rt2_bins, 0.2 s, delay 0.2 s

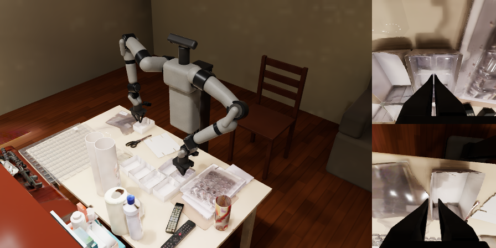R 72 -364 45, 0 0 -100, -8 100 0, 21. L 250 187 35, -1 0 -100, -1 100 0, 2. Base. Camera 1222 1062 1254, -62 -55 -56, -66 75 0

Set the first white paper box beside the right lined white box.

0 128 129 125 128 128 128 194 128 128 128 128 128 128 253 128 128 128
